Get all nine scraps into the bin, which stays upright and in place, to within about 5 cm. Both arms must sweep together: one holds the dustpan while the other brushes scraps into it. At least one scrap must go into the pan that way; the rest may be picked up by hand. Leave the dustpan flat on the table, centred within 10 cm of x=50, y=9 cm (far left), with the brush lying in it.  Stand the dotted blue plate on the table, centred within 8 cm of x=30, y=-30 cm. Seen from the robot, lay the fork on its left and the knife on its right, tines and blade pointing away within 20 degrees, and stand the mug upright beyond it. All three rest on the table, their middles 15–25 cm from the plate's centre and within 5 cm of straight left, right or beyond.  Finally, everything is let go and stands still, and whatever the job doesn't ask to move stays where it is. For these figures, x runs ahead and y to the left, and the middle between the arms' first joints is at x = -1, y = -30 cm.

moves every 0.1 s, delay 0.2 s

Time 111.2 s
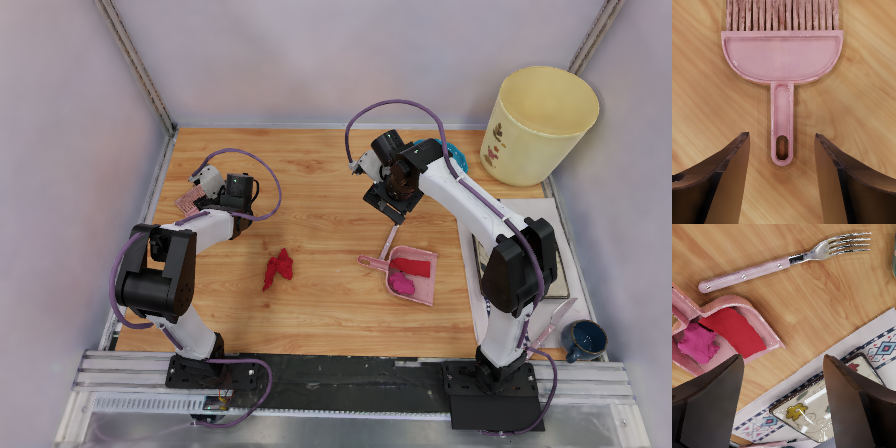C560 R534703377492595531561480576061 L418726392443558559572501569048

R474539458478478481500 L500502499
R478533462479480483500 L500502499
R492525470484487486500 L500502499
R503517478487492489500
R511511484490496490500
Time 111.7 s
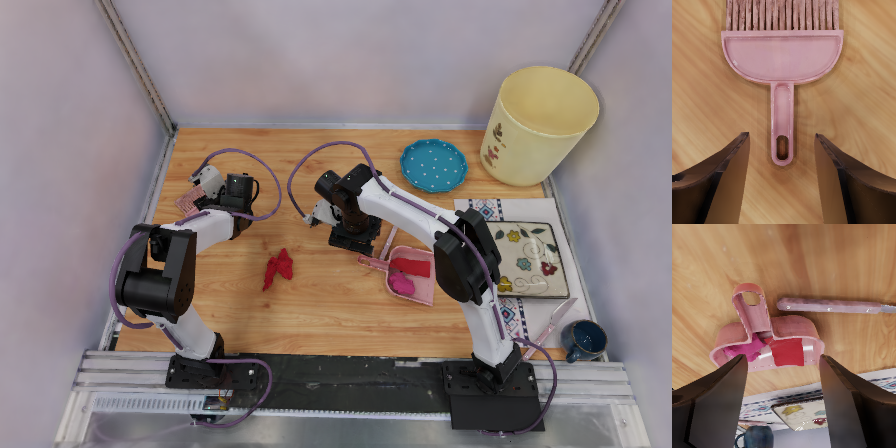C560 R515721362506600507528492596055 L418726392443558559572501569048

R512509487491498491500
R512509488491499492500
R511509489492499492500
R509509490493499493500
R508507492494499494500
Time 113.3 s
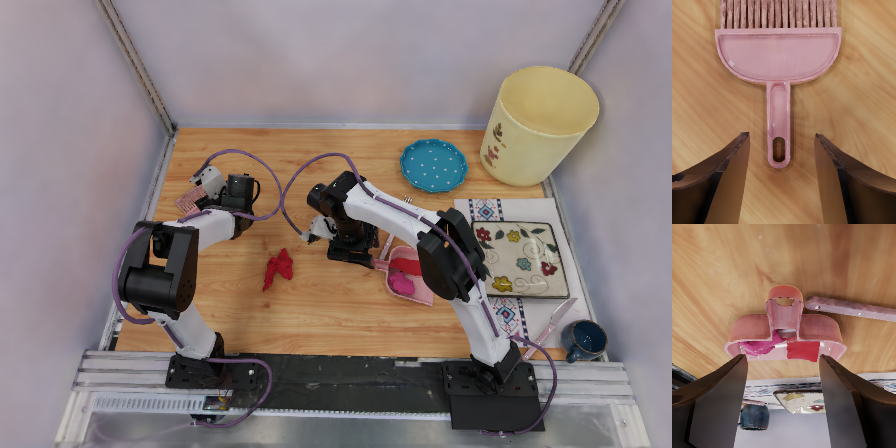C560 R517724357515599496523500597055 L418729393444558559573502568048

R502518500 L492516507
R502523500501499501495 L496511504
R502526501501499501495 L497509502
R501526501 L497509500
R499523503 L497509499
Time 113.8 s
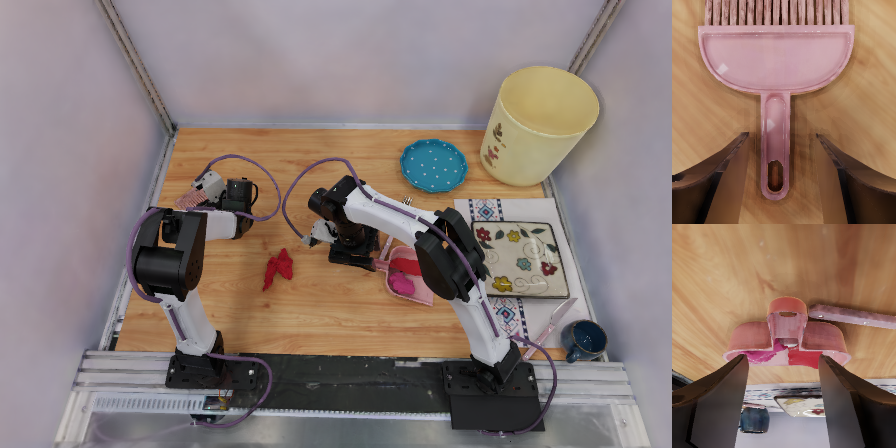C560 R518728356516599496522500597054 L416737396443558558572502569048

R498520504502500502494 L497508498
R498518503501500502494 L496509497
R499517502501500501489 L496508496
R500518501500500500493 L496508495
R502516500500500500490 L496508494497500500460
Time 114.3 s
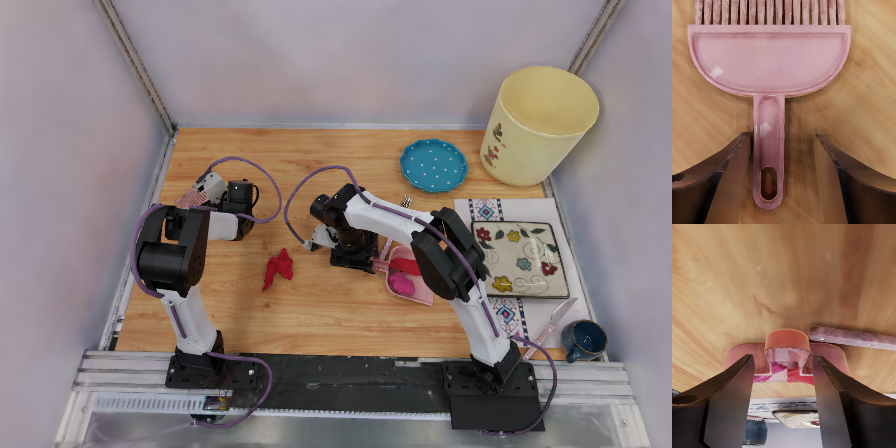C560 R518734356515599497522500598045 L416739397443557559572500569048

R502513500500500500494 L496508493497500500460
R502510500 L497507493497500500462
R502508500 L499507493497500500479
R502507500 L499508493497500500479
R502506500 L499507493496500500479
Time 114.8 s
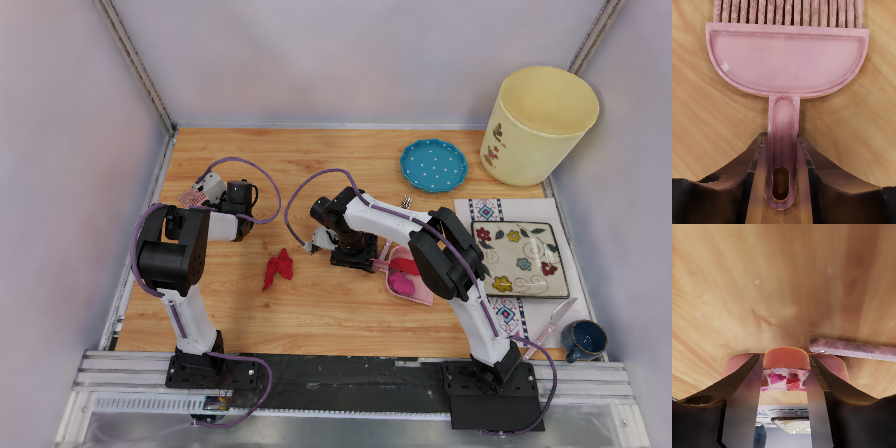C560 R518736356514599497521500598034 L415739398443556560572499569022

R501503501 L499507493496500500490
R500502501 L499507493496500500490
L499507493496500500490
L499507493496500500490
L499507493496500500490
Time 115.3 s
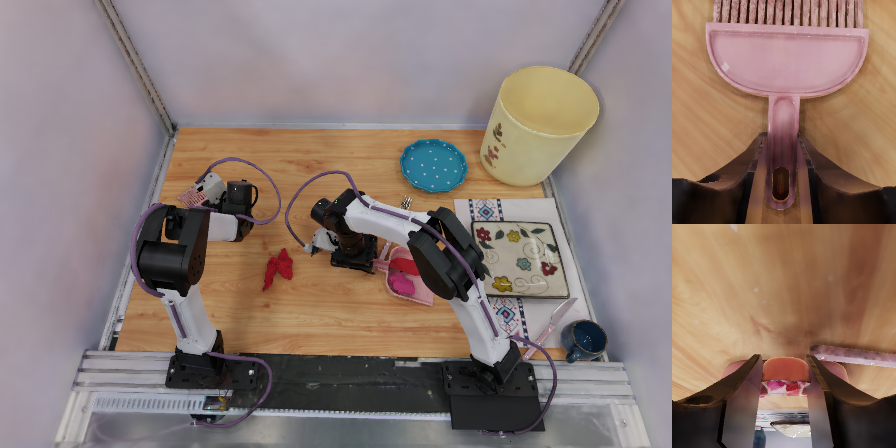C560 R518738356514599498521499598034 L415739398443556560572499569022

R501500500500500499493 L499507493496500500490
R501500500500500499493 L499507493496500500490
R501500500500500499495 L499507493496500500490
L499506494497500500490
L499506495
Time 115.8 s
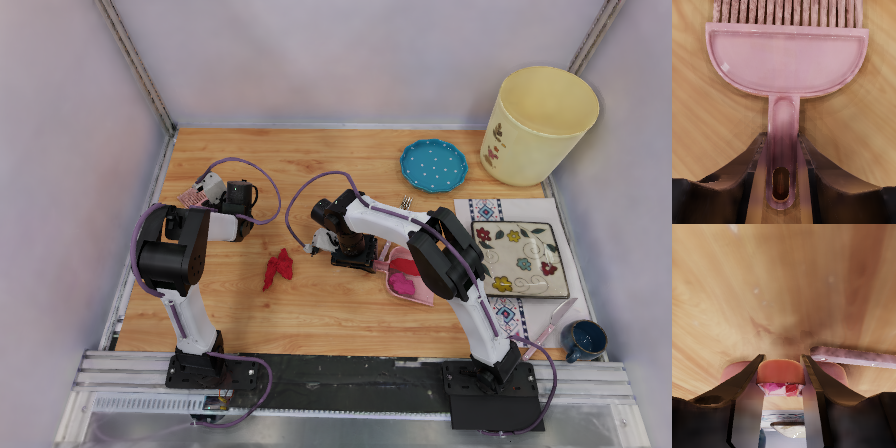C560 R518738356514599497521500598027 L415739398443556560572499569022

L499506495
L499506494497500500490
L499506494497500500490
L499506493496500500490
L499507494496500500490
L499506494497500500490
R500499500500500500490 L499506495
R500499500500500500490 L499506495
R500499500500500500492 L499506494497500500490
R500499500500500500492 L499506494496500500490
R500499500500500500492 L499507493496500500490
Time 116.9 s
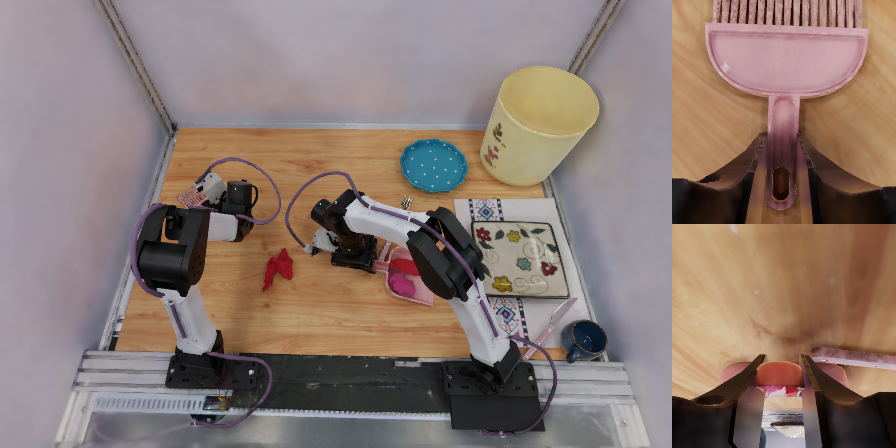C560 R518738356514599497521500598026 L415739398443556560572499569022

L499506494497500500490
L499506495
L499506495
L499506494497500500490
L499506494497500500490
R500499501500500500475 L499507493496500500490
L499507493496500500490
L499506494497500500490
L499506494497500500490
L499506495
L499506494497500500490
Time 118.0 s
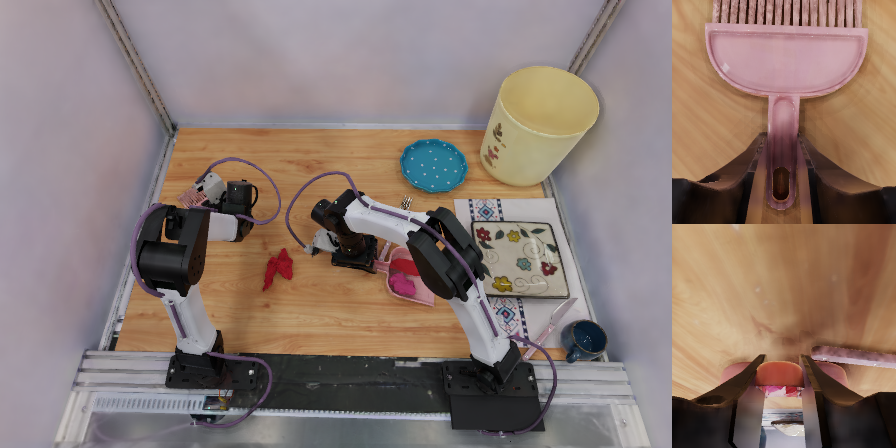C560 R518738356515599497521500598026 L415739398443556560572499569022

L499506494497500500490
L499506494497500500490
L499506494497500500490
L499506494497500500490
L499507494497500500490
L499507494496500500490
L499507493496500500490
R501484499 L499491493496500500490
R501467498 L500474493497500500490
R501451499500507500490 L500455488495504500490
R501440500500513501490 L501435488495507501490
R501450504500529501490 L504431483492520502490
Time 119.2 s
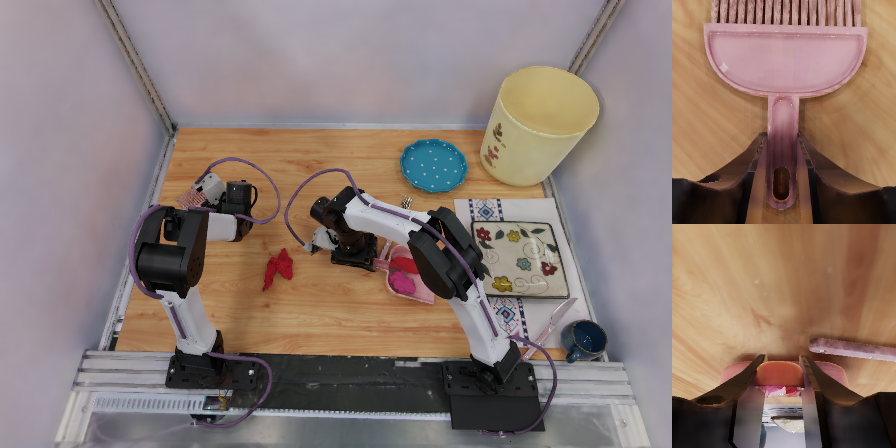C560 R517735357515599497521500598026 L415738395443559558572502569022

R501466505500542500490 L507430482490533503490
R501483505498553500490 L509436479487543503490
R499497504497558499490 L511446473484549504490
R496502503498560500490 L513455468481552505490
R492499505501561502490 L514458466480554505490
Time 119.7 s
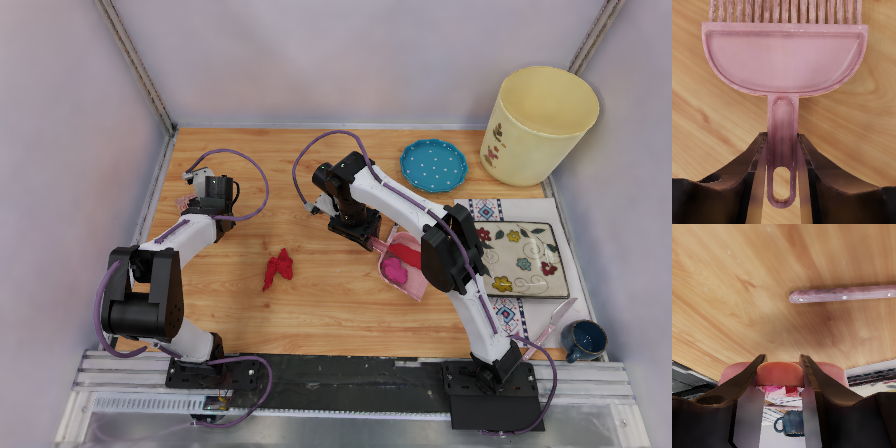C560 R516720363509599496555498584026 L415724381459572556588515545021

R488495507503561503490 L514456468481553505490
R486495510504562503490 L513450473484553504490
R484496513502562503490 L512448475486552503490
R484499515500562503490 L510450473487552503490
R483500516498562503490 L509453470486552503490
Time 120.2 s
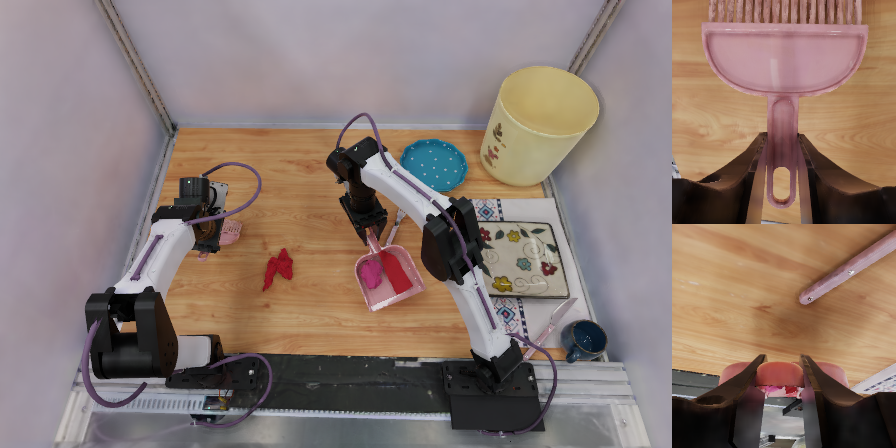C560 R516720367505600493593497536026 L418718364486590542597520489021

R484501515496563502490 L509454468486552503490
R484501515495563502490 L508456469487550502490
R483500515496563502490 L507459470487547502490
R484500515497560502490 L506472474489541502490
R484500516499558502490 L506484479491537502490
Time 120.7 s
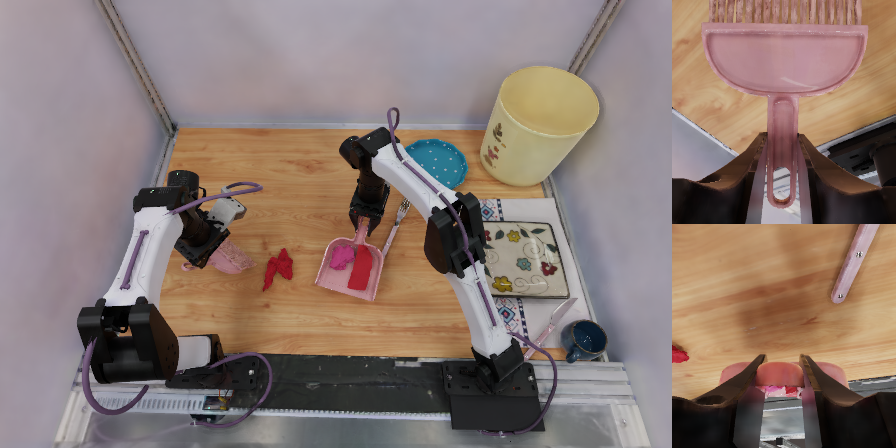C560 R513720374498600492592498461026 L420706347505599513572506431021

R485505515500552502490 L505497490497527501490
R486506515502546502490 L504505501503519501490
R488510513504533503490 L503505507506511500490
R489513512505521505490 L503499512509508500490
R491515510507512505490 L503492519512506500490
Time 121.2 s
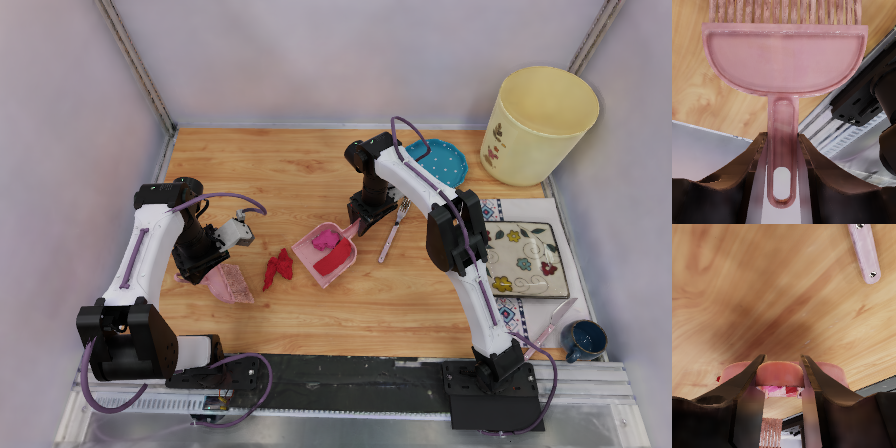C560 R510726377497599489554492416026 L421706336506600493547491412021

R491515510507507504490 L503490520512505500490
R491507510509505502490 L503490519512504500490
R491498510510503499490 L503490519512504501490
R493497507510503496490 L503490518512504500490
R497497505510502492490 L502491515510503500490
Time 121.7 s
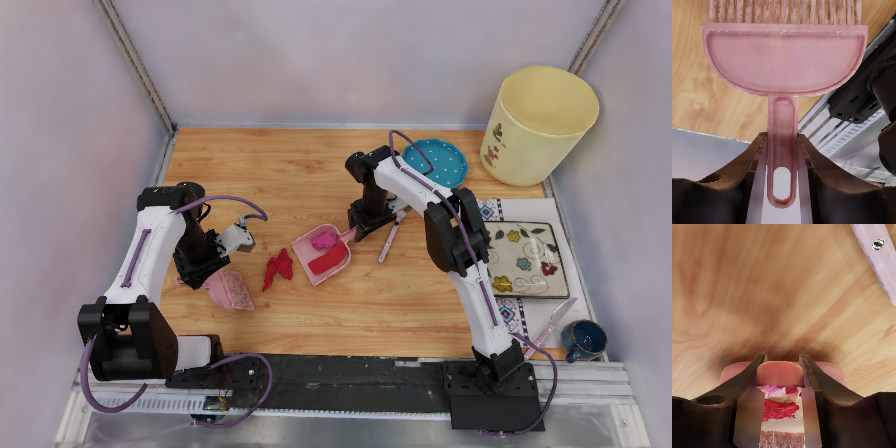C560 R509735378496599490543493410026 L421707336506599491544490411021

R498497505509502493490 L500492512507501500490
R498496505509502494490 L500495508504500500490
R498495506508502496490 L500498504
R499495506507502497490
R498494506506502498490
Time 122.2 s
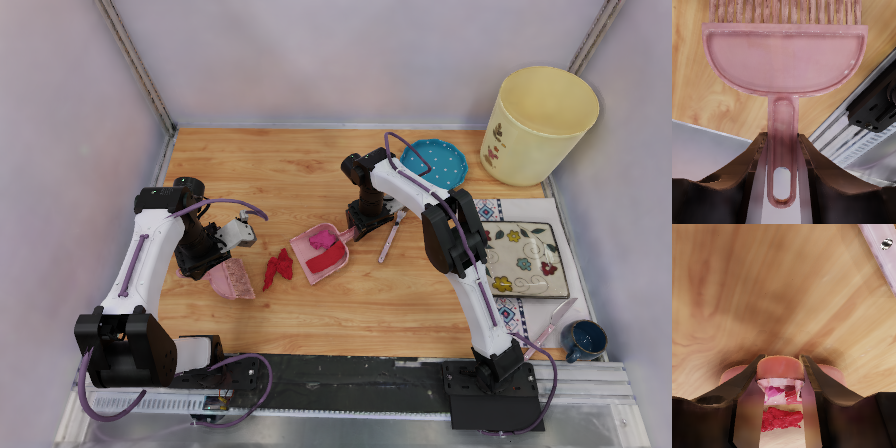C560 R509735378500600494542494409026 L421705340506600501541499409021

R498494506506502498490
R498494505506501498490
R499494505505501499490
R499494504504500500490
R500495502
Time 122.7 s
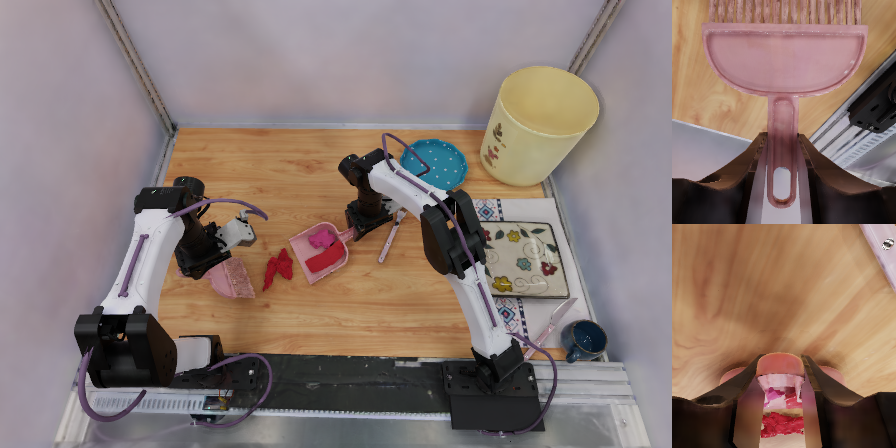C560 R509736379503600497541496409026 L421705340506600502541499409021

R499497499
R499498498
R499500496
R499500496
R498500496
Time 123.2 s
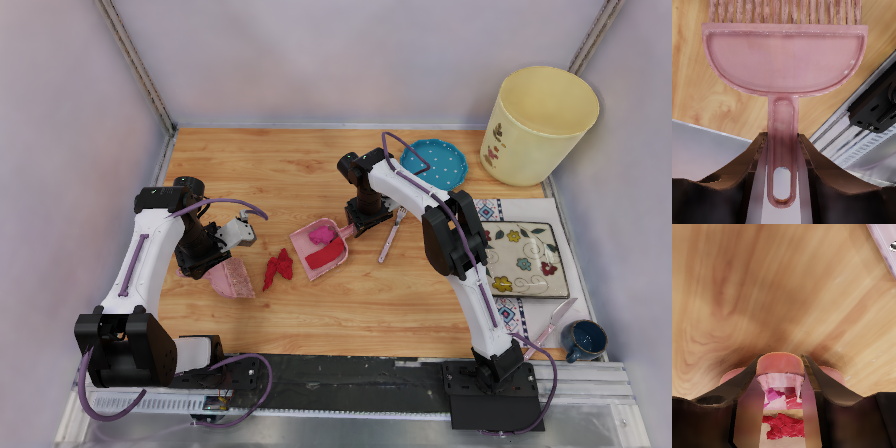C560 R509734381504600501540500408026 L421705340506600502541499409021

R498499497
R498499497
R498499498
R499500498
hold
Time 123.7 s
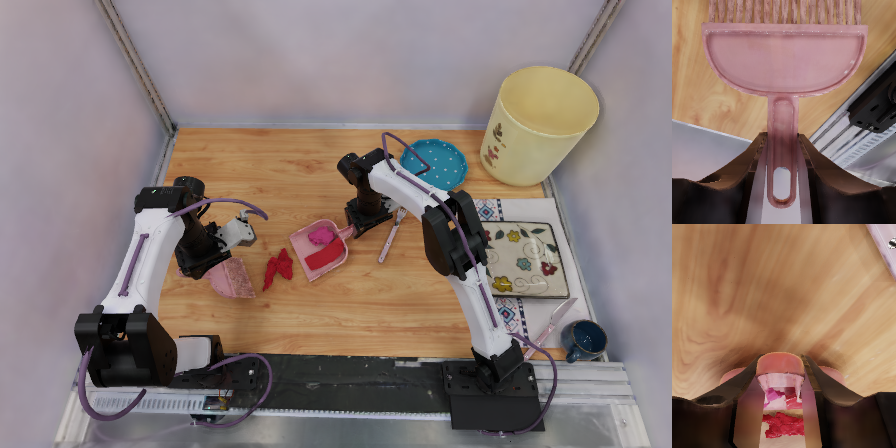C560 R509734380503600500540499408026 L421705340506600501541499409021

hold
hold
hold
L501508500
L503515501
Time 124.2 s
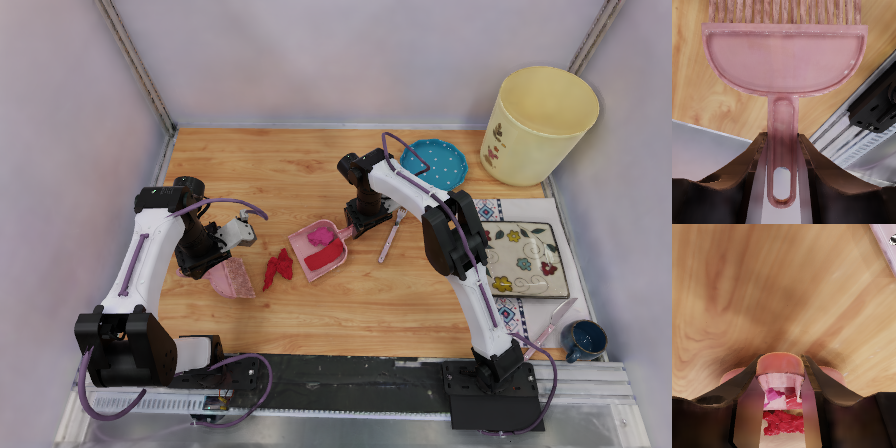C560 R508734380502600500541499409026 L421705340506600501541499409021

L504523501
L506529501
L513527505
L520521510
L527515514
L530511515
